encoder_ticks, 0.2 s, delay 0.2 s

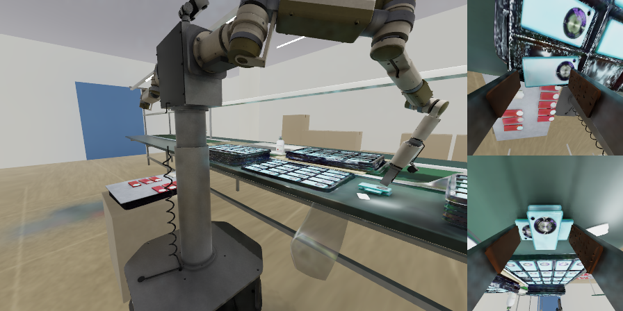R joints -18 42 -40 -67 -76 -104, 560 -613 52, 0 35 -94, -100 1 0, 67. L joints 16 3 -104 -93 69 -31, 385 599 121, 6 -16 -99, 27 -95 17, 66. Camera -371 -762 283, 62 76 -18, 78 -63 0
1846,2530,1597,1289,1180,867,67,2231,2081,861,988,2831,1694,66

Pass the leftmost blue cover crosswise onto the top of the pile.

1846,2530,1597,1289,1180,867,65,2230,2090,865,996,2844,1772,64
